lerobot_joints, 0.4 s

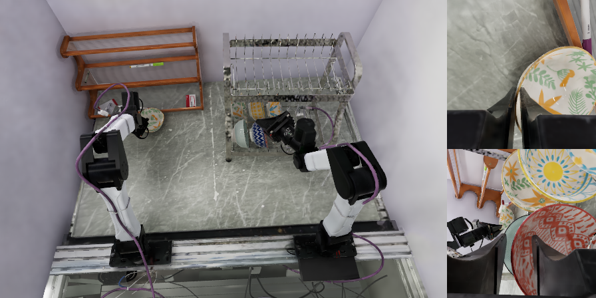R joints 12 103 38 54 -19 65, 429 -129 139, 84 51 -17, 6 -41 -91, 33. L joints 4 119 81 -20 -16 -57, 491 351 42, 50 29 -81, 82 -47 34, 6. Camera -162 33 973, 50 -2 -86, -4 -100 -1
{"right_j1.pos": 11.9, "right_j2.pos": 103.1, "right_j3.pos": 38.2, "right_j4.pos": 54.3, "right_j5.pos": -19.4, "right_j6.pos": 64.5, "right_grip.pos": 37, "left_j1.pos": 4.1, "left_j2.pos": 119.3, "left_j3.pos": 80.9, "left_j4.pos": -19.7, "left_j5.pos": -15.9, "left_j6.pos": -56.9, "left_grip.pos": 6}

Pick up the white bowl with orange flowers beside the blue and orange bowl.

{"right_j1.pos": 11.9, "right_j2.pos": 103.1, "right_j3.pos": 38.2, "right_j4.pos": 54.3, "right_j5.pos": -19.4, "right_j6.pos": 64.5, "right_grip.pos": 38, "left_j1.pos": 4.1, "left_j2.pos": 115.6, "left_j3.pos": 86.2, "left_j4.pos": -29.2, "left_j5.pos": -15.9, "left_j6.pos": -56.7, "left_grip.pos": 0}
